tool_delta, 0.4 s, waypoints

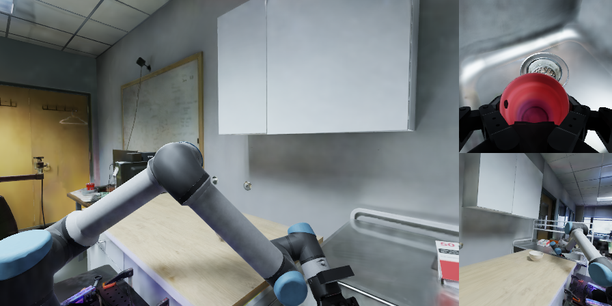R 287 488 496, 22 71 -67, -95 -1 -32, 67. Camera 579, 0 5 100, 100 0 0

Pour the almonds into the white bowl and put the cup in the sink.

R497501502500500501460
